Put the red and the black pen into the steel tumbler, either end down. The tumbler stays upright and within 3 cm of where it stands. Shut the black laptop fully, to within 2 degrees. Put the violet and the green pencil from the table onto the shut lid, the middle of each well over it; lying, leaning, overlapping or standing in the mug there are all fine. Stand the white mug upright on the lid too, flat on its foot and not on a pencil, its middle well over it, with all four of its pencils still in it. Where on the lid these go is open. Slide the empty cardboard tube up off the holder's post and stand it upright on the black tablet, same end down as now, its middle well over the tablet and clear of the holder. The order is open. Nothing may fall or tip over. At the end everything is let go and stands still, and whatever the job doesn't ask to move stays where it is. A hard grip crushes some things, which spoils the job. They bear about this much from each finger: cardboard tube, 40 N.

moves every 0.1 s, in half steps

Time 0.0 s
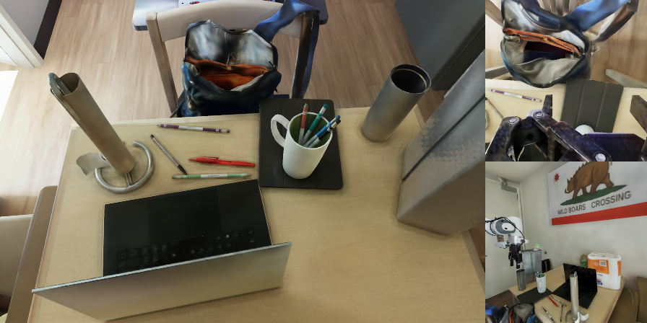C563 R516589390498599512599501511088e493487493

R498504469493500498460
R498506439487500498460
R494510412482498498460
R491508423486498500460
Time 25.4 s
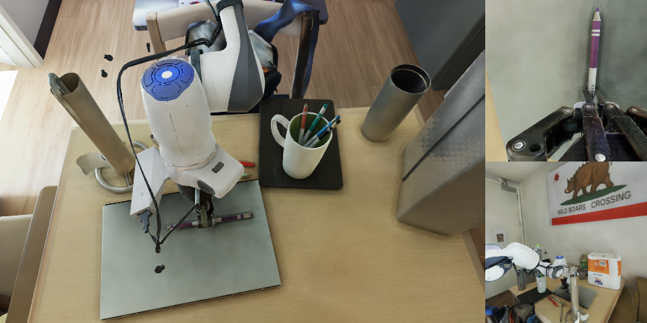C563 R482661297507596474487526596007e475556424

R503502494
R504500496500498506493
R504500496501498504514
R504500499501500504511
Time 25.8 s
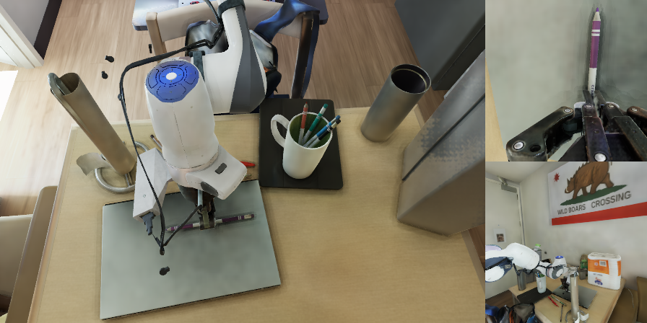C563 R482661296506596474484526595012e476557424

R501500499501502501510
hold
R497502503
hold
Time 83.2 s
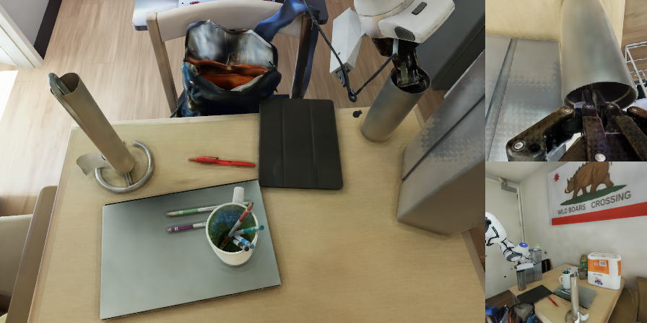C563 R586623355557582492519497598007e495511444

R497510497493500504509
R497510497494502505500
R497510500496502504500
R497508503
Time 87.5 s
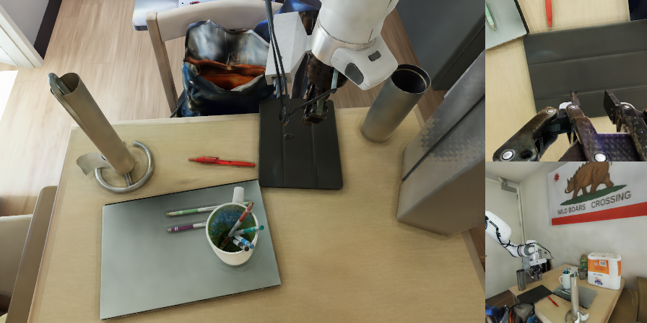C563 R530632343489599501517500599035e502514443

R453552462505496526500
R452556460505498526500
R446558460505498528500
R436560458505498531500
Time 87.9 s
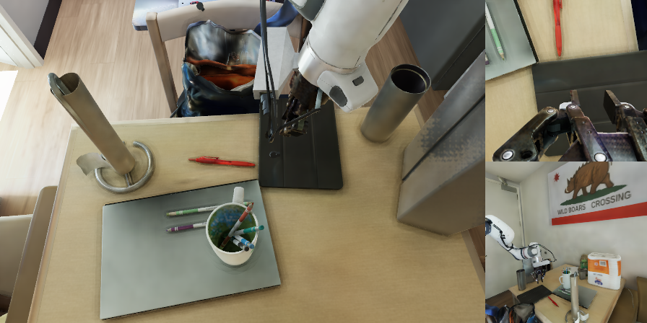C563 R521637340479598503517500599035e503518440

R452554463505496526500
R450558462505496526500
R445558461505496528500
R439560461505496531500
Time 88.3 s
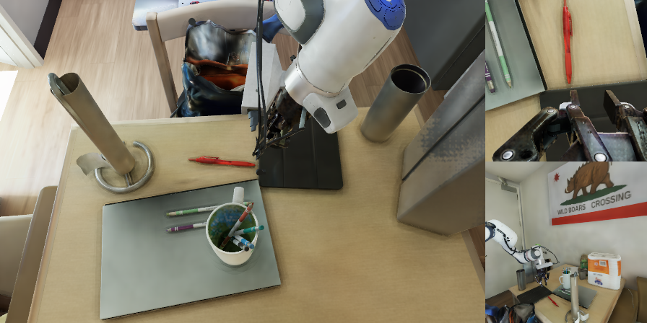C563 R510643337465593506516500599035e505525436

R453556465503498527500
R468562469503498524500
R482562473503498524500
R489560474504496521500
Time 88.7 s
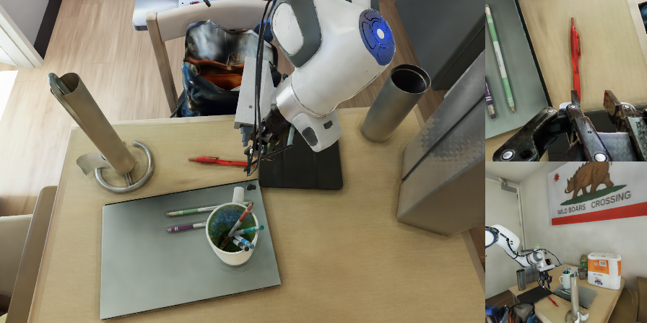C563 R503648335455589508516500599035e507532432

R495558477502496520500
R496552479502496517500
R496546481501498516500
R496542481502498514500
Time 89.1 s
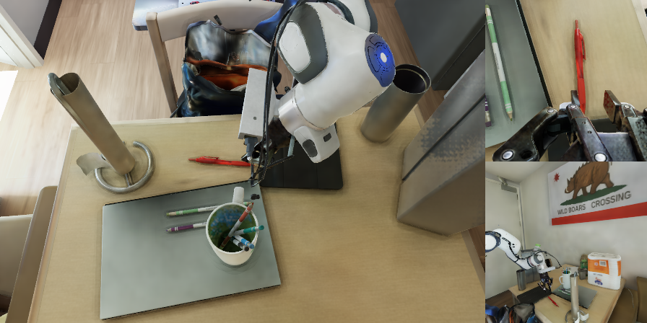C563 R501652334450586508515500599035e509537430

R498540483501498513500
R499540484501498513500
R499540484501496513500
R502534487501496510500
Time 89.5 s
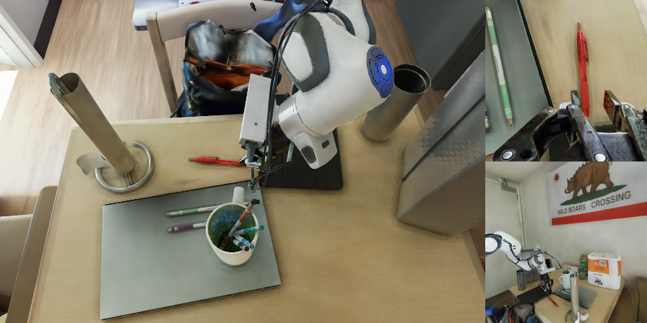C563 R499655333446584509515500599035e510541429

R505530487501498507500
R506526489501498507500
R507524490500498506500
R507524490
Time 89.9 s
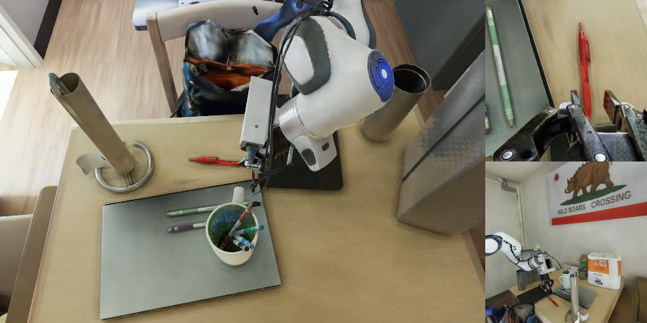C563 R499656333446583509515500599035e511542429

R507524493
R507522493
R504516493
R502508493
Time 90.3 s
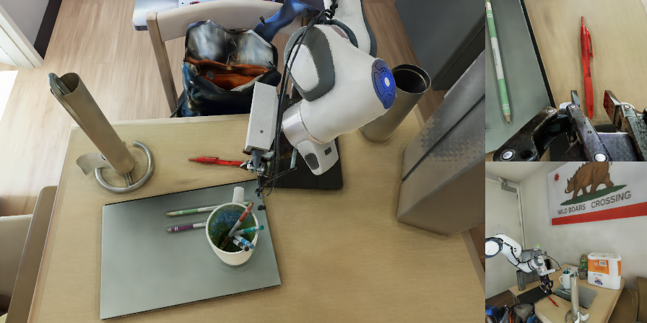C563 R500659332444582508514500599035e512545428

R499500496
R497494497
R499494501
R500496503
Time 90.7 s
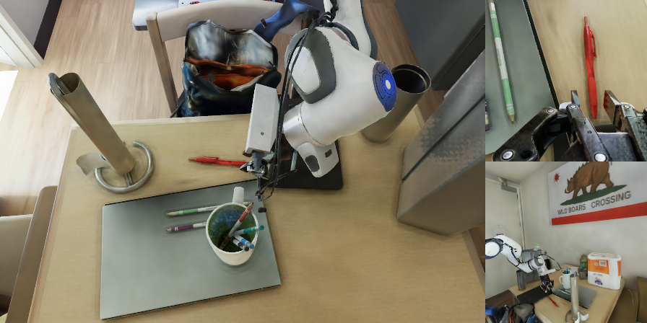C563 R500659331443582508514501599035e512546428

R500498506
R500498506
R500498506
R500498506
R500498506
R500498506
R498512507
R498522510501498499500
R498530510
R498532507
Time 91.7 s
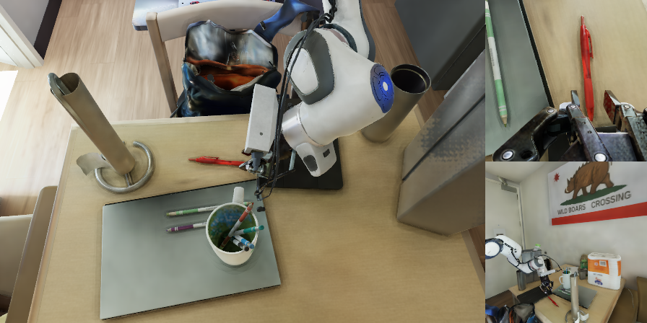C563 R500660333443582509515499599035e512546428

R500526500
R503528494
R503530492
R503532489
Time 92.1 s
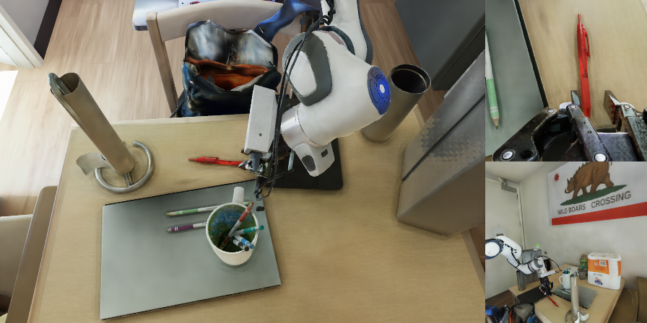C563 R499662334443581510514498599035e512547428

R503536489
R503534489
R503528486
R502522484
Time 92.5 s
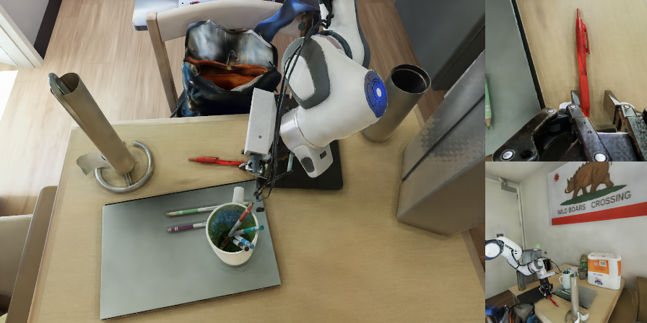C563 R499665335443582510514498599035e512548428

R503518483496498498500
R503514483496498498500
R503514483496498498500
R503514483
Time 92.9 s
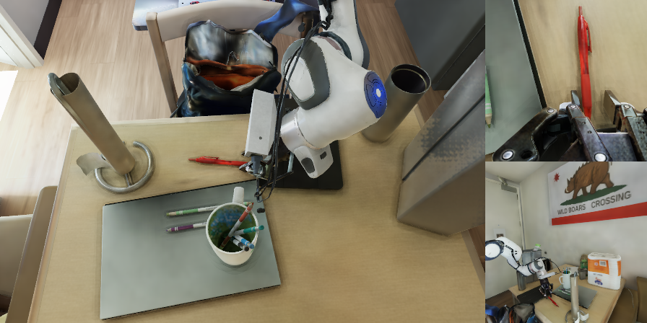C563 R500665334443582509514498599035e512548427

R500512486
R499508490
R500506494
R501506499
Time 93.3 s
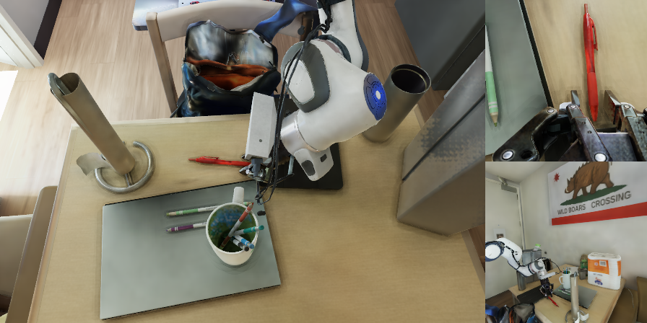C563 R500666332443582508513500599035e512550427

R501506501
R501506501
R500504503
R500504503
R500504503
R500504503
R500504503
R500504503
R500504503500500500465
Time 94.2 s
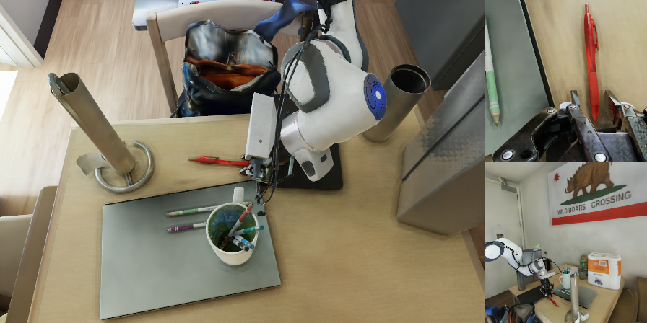C563 R500666332443582508513500599033e512550427

R500504503500500500465
R501506504501500499469
R501506504500500497479
R503506503500500497489
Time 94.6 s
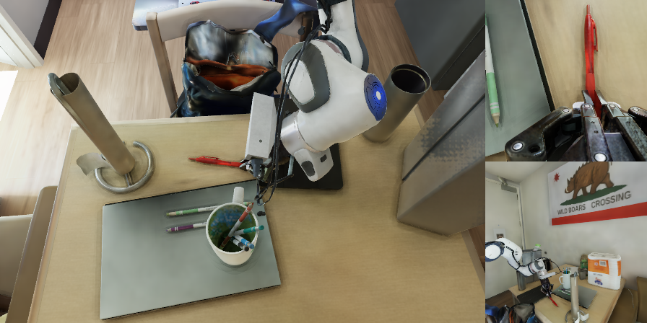C563 R499666332443582508513500599010e512550427

R503506503500500497490
R503506503500500497490
R503506503500500497490
R503506503
R503506503
R503506503
R503506503
R503476503
R503446503
R503416503
R503388503
R503396509
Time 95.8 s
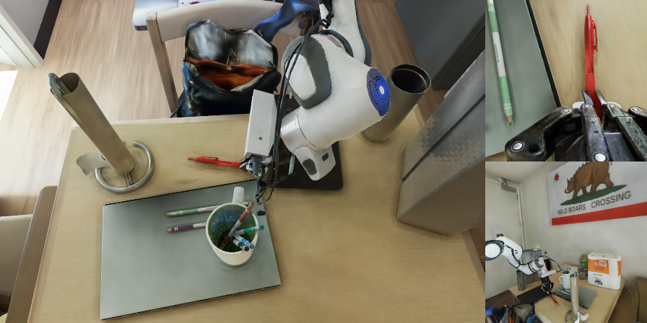C563 R500661330444582506513502599010e512548427

R501414518
R499440525506498500490
R499456528507498502490
R498464527507498502490
